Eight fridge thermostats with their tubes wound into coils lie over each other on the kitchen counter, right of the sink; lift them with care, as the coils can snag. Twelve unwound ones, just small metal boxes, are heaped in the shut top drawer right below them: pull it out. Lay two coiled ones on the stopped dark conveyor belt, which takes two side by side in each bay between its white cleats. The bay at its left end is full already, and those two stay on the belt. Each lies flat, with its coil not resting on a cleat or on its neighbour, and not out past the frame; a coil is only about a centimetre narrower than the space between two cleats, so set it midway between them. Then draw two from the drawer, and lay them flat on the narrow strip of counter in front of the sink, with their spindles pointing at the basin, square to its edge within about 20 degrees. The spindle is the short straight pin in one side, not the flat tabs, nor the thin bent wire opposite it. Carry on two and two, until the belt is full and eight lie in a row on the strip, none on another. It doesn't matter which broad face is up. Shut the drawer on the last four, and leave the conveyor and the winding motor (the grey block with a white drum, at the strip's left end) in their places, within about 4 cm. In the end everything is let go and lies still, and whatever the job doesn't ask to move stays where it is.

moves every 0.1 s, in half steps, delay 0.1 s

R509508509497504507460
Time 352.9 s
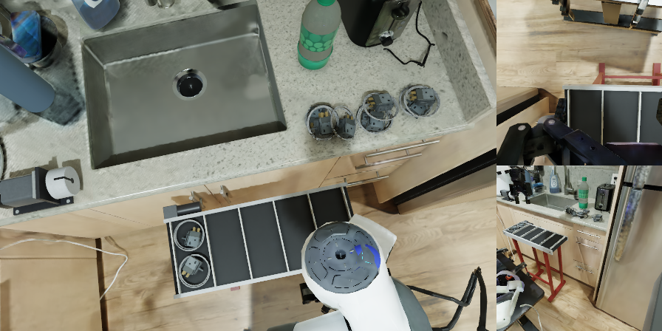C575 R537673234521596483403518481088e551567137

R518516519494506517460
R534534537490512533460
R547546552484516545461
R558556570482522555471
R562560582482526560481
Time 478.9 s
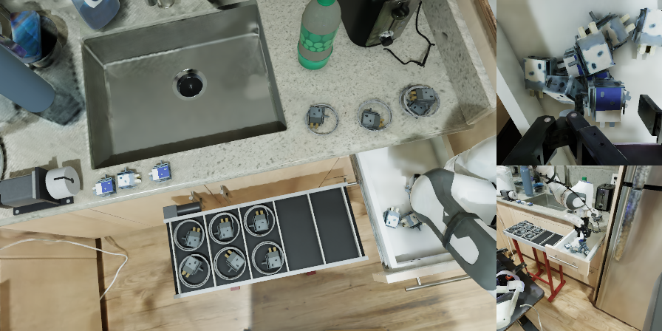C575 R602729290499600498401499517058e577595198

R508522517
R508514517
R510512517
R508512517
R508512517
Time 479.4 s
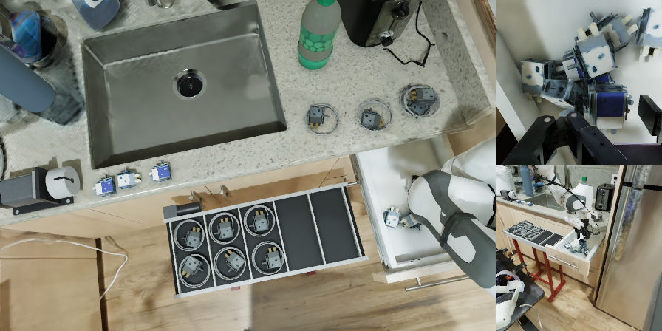C575 R602731290499600499401499517058e577596199

R508512517
R507510514
R504506511
R502502505
hold
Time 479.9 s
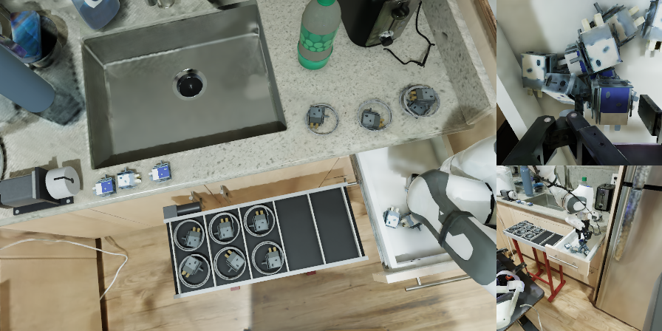C575 R603733292500600500401500515058e578598200

hold
hold
hold
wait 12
R499498497500500500460
R499498497500500500460
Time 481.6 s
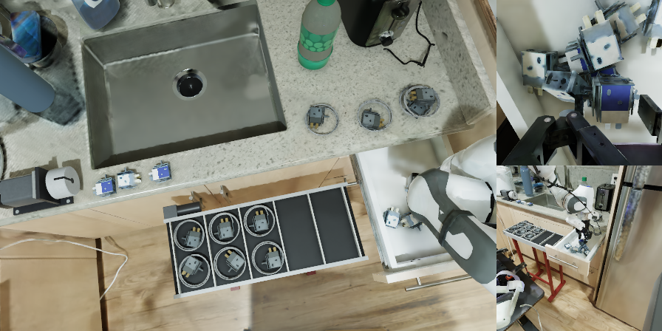C575 R603733292500600500401500515056e578598200

R499498497500500500460
R499498497500500500460
R500502496500500500465
R499502497500500500465
R499484497500500500465
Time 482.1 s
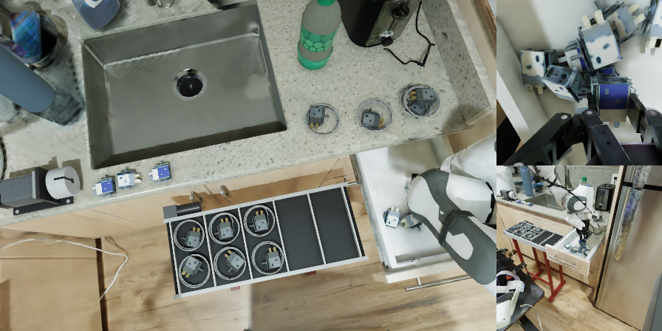C575 R603732292500600500401500515036e578598199

R501468498
R498442499
R498418499
R466416498499490502490
R435424497499478502490
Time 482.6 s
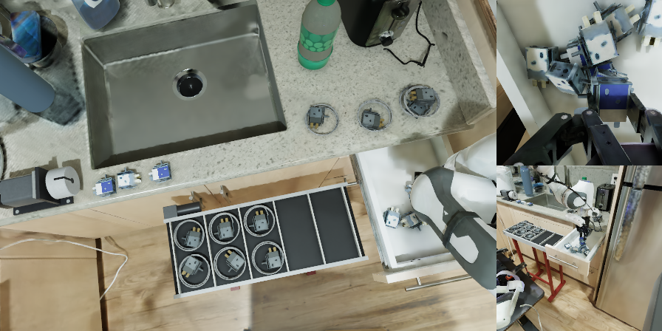C575 R603724292501600500401501514036e576594197

R389438494499460502490
R359448492498448499490
R340450490498440499490
R335450492498438499490
R338448491498436499490
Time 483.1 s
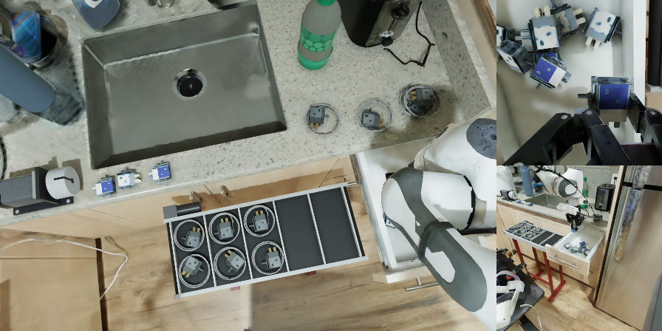C575 R576715292500600500401500484036e569587192

R344446491501436498490
R346446492501436498490
R345448494501436498490
R344448496501436498490
R345448499501436498490
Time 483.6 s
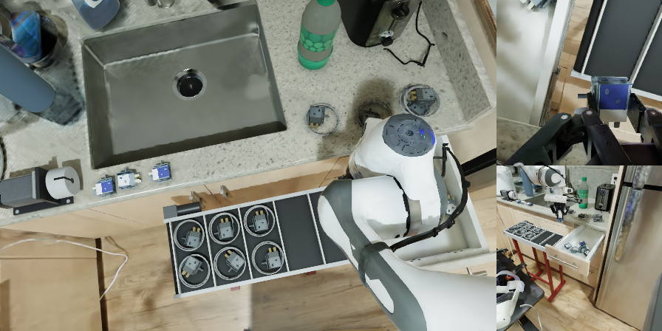C575 R544707290500600500416500446036e560583188

R344448500501436498490
R344448505501436498490
R343448513500434500490
R340450520500434500490
R337460532500434500490
